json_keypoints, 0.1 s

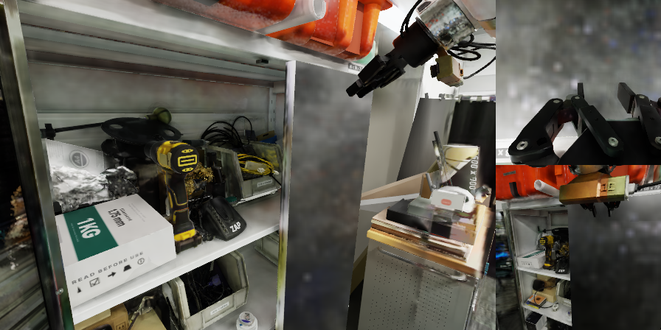R 585 -78 654, 77 20 -61, -24 97 1, 48. Camera 167 442 603, 86 -46 -21, -47 -88 1
{"arm": {"points": [492.5, -101.2, 727.2, 592.9, -110.7, 654.0, 576.8, -44.8, 654.8]}}

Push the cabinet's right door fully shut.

{"arm": {"points": [459.7, -100.8, 716.3, 562.4, -121.5, 642.9, 541.3, -35.3, 642.8]}}
